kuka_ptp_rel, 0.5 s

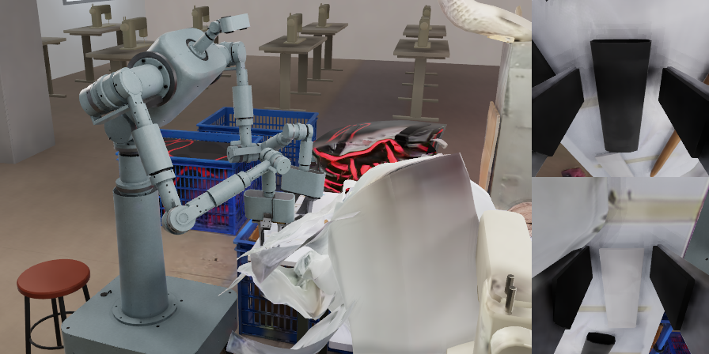R joints -17 79 43 -101 34 104 138, 353 -97 17, -2 14 -99, -100 -10 0, 49. L joints -144 -101 135 -103 -6 113 -126, 387 109 20, -4 -14 -99, 98 -22 -1, 61. Camera 902 -1682 850, -32 88 -34, 94 34 0

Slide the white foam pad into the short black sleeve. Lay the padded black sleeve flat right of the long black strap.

R: PTP_REL {A1 -0.25, A2 -0.01, A3 0.02, A4 0.14, A5 -0.24, A6 -0.34, A7 0.26}
R: GRIP(47.8)
L: PTP_REL {A1 -0.93, A2 1.54, A3 1.99, A4 -0.01, A5 -2.17, A6 -0.69, A7 -2.63}
L: GRIP(60.6)
